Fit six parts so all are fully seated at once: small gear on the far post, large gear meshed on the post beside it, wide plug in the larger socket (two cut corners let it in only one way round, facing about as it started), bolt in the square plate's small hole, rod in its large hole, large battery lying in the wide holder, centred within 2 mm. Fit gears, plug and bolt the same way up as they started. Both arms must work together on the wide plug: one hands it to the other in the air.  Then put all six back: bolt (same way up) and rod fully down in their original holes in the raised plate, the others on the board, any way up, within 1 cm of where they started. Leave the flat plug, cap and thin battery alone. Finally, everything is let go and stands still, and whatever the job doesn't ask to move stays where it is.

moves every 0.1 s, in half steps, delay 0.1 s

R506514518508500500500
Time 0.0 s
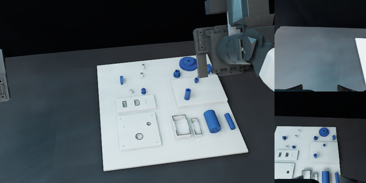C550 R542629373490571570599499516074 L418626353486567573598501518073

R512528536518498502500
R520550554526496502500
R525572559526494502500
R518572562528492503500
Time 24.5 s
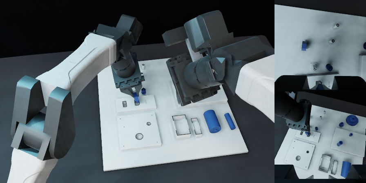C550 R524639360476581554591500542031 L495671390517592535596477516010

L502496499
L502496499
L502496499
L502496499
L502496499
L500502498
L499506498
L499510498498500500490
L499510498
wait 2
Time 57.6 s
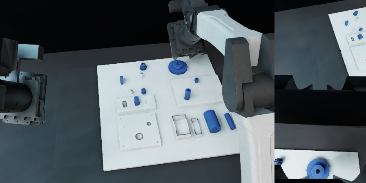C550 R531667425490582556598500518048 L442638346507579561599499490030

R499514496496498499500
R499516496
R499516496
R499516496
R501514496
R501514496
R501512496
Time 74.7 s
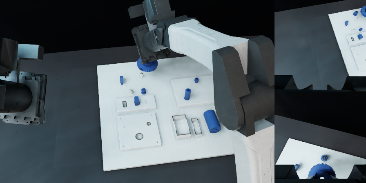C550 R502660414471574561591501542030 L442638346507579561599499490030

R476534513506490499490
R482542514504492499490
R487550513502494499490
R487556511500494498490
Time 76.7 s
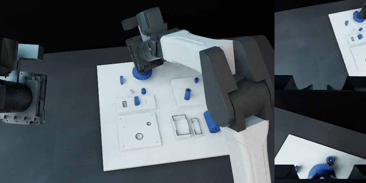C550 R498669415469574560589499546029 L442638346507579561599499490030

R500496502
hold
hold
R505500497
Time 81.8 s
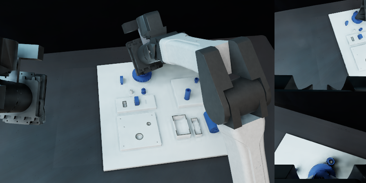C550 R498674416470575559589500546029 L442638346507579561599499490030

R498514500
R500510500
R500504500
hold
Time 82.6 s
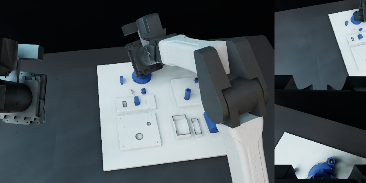C550 R498675416470575559589500546042 L442638346507579561599499490030

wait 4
R501452504506500501500
R498404510511500505500
R514386503507504504500
R530370497502508500500
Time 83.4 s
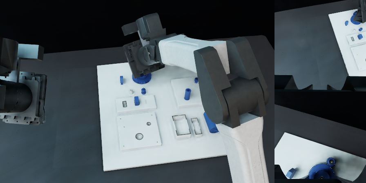C550 R498674416470576558589500546050 L442638346507579561599499490030

R557380487498512500488
R583402481494518499488
R601432473488522497500
R576454473488518497500
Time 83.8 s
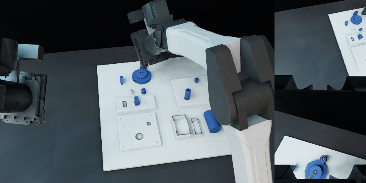C550 R505665416473576559591500542037 L442638346507579561599499490030

R572470464484518496500
R576476457481520495500
R587472453479522495500
R571466460484518496500
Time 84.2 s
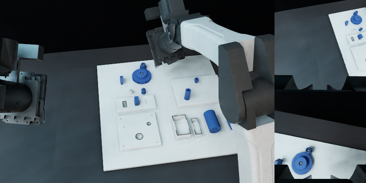C550 R516665414479581555594502534038 L442638346507579561599499490030

R581464462487520495500
R582464460487520495500
R589466454483522494500
R593484455479524493500
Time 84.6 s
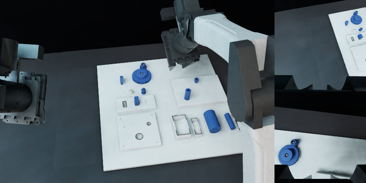C550 R527665411485586550597502525038 L442638346507579561599499490030

R588500458477522492500
R571506462479518493500
R541508483487512495500
R520512501495508497500
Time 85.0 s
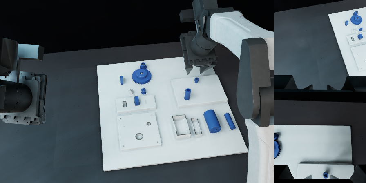C550 R540667408492590543599501516038 L442638346507579561599499490030

R509510506
R506516510
R505512512
R505508514
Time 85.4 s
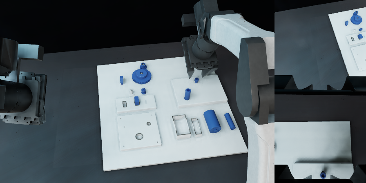C550 R541671407493591540599501515038 L442638346507579561599499490030

R505506512
R504510507
R505510503
R507514496499504498500
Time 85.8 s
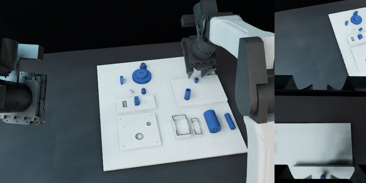C550 R541672408493591542599501514038 L442638346507579561599499490030

R506514493497504497500
R507512496
R507512496
R505510497
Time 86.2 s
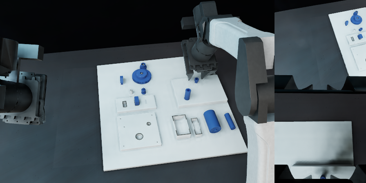C550 R541673408493591541599501514038 L442638346507579561599499490030

R505508497
R507506498
R507504498
R505504497
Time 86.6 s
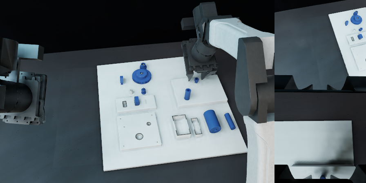C550 R541674407494591541599501514038 L442638346507579561599499490030

R504504499
R502502499
hold
hold
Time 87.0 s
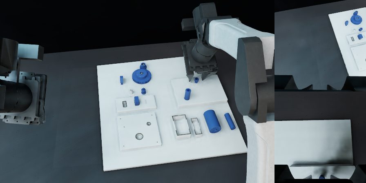C550 R541674407495591541599500513038 L442638346507579561599499490030

hold
R500500498500498500461
R500500498500500500461
R500500500500500500476
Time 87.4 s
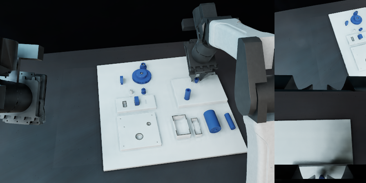C550 R541674407495591540599500513017 L442638346507579561599499490030

R500498500500498500490
R500498500500498500490
R500498500500498500490
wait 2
R498458508506500501490
R499418514512500503490
R498402510512500503490
R498390508510500502490
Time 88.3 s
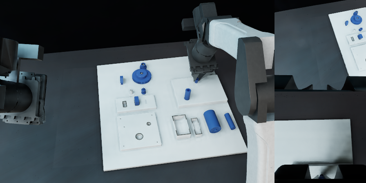C550 R542673407495591540599500513010 L442638346507579561599499490030

R499386504510500502490
R500382502510500502490
R496382493510498502490
R494382482508498500490
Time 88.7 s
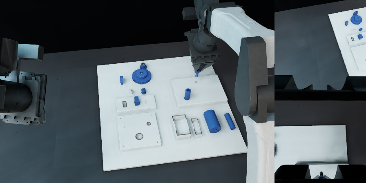C550 R541665409495591541599500512010 L442638346507579561599499490030

R472396464513490499490
R449410449519484496490
R445426446520482494490
R436446441518478492490
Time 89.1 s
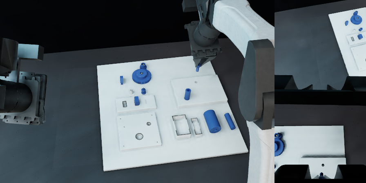C550 R539656404494590543599499515010 L442638346507579561599499490030

R440460451520478493490
R447470446521480491490
R463464464520486493490
R458458469522486493490
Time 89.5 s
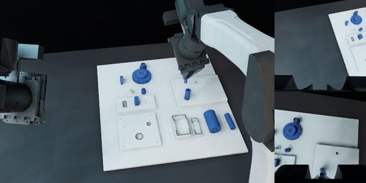C550 R529657392493590543596495526010 L442638346507579561599499490030

R454456468524484495490
R448460450522480493490
R456460461519484496490
R455460464521484497490
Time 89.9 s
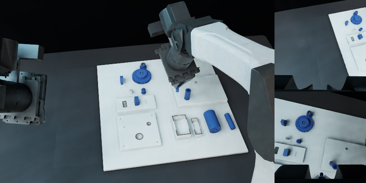C550 R522656384493589545593490535010 L442638346507579561599499490030

R456464463522484495490
R449468449520482493490
R458466461517486496490
R456470463519486498490
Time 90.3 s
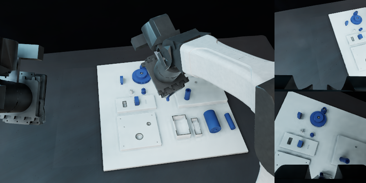C550 R512656374491587548588484545010 L442638346507579561599499490030

R456474463521488499490
R454478454519488496490
R454500470515490497490
R466514494512496501490
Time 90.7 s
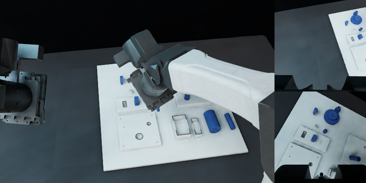C550 R506658367491586550582478553010 L442638346507579561599499490030

R481524510510502502490
R489528518506504501490
R488520514506504501490
R489518512
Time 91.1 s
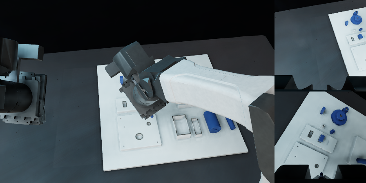C550 R504662367491585551581477553010 L442638346507579561599499490030

R489514512505502503490
R491516512
R491514510
R492514506501502502490
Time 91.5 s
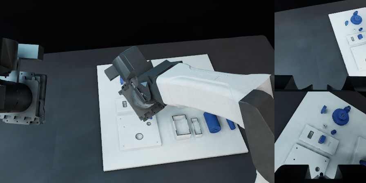C550 R504666368492585552582476553010 L442638346507579561599499490030

R490512506500502500490
R492508506
R493506504
R492500506
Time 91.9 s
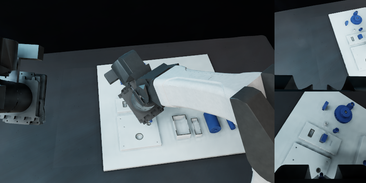C550 R504669368493586550581476553010 L442638346507579561599499490030

R490498506
R493500504501502502490
R493500504
R495500503
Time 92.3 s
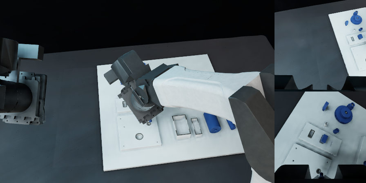C550 R503669368493586550581476553009 L442638346507579561599499490030

R493496504
R493492504
R493492504
R495492505
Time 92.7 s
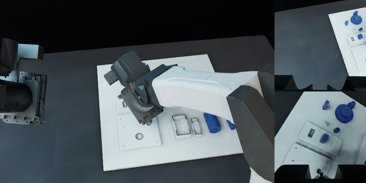C550 R503670368493586550582476553009 L442638346507579561599499490030

R495492505
R497494505
R497492505
R497492505
R497494505
R497494505
R497494505
R497494503
R497496503
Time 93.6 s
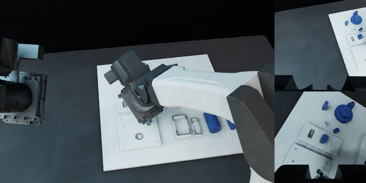C550 R503669369493586550582476552009 L442638346507579561599499490030

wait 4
R498504500
R496510499499498498490
R497514497
R499520498
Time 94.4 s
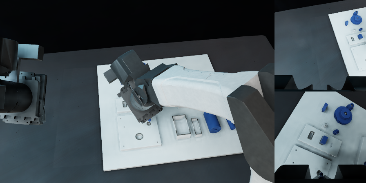C550 R503669369493586551582476552009 L442638346507579561599499490030

R499520498497498497491
R499520496495498495490
R501518494495498495490
R501514494
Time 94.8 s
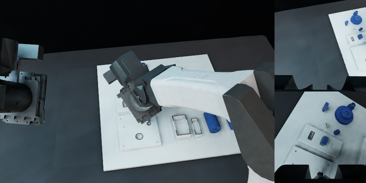C550 R503671369493586551582476552009 L442638346507579561599499490030

R501508494
R501508494
R501508494
R501508494
R501506494
R501504496
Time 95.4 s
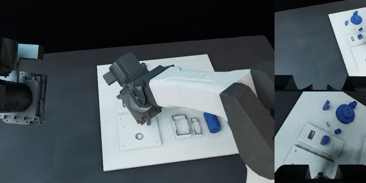C550 R503672369494586550582476552009 L442638346507579561599499490030

R501502496
R503502497
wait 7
R500500498
R500500500
R497500497
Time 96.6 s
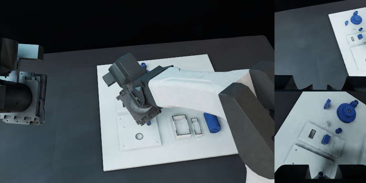C550 R503672369494587549581476553009 L442638346507579561599499490030

R493500494
R489500493500496500490
R489502493
R491502496
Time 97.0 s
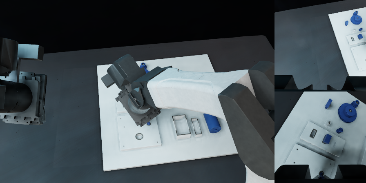C550 R502672368494587550581475553009 L442638346507579561599499490030

R491504496
R496506499
R501508502
R503508505498502501490
